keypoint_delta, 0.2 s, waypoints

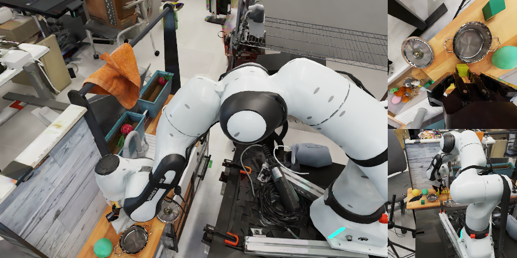R -239 893 398, -1 100 0, -80 -1 -61, 30. Camera 926, 0 72 69, 100 0 0

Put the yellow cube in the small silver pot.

R511462498479499482527500518
